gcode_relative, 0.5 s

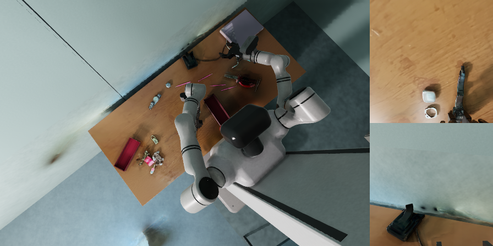R 425 -339 130, 79 19 -58, 25 -97 3, 64. L 207 52 13, -36 22 -91, -53 -85 0, 16. Camera 118 199 1213, 12 -10 -99, -63 -77 0

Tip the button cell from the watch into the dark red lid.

T2 G91 G1 X0.0 Y-2.6 Z33.1 A-0.8 B-0.8 C-0.9 S11.9
